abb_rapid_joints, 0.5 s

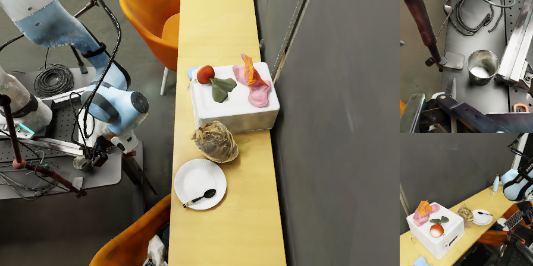R joints 31 21 -51 -139 -5 117 -27, 265 -188 268, -66 -9 -74, -14 99 0, 89. Camera 638 -597 1190, 2 45 -89, 100 -6 0
MoveAbsJ [31.1,20.7,-51.3,-139.3,-5.5,116.5,-27.3], vmax, fine, tool0;
g_MoveTo 88.6;

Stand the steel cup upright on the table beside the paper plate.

MoveAbsJ [28.5,25.1,-49.9,-145.3,-3.3,126.2,-29.6], vmax, fine, tool0;
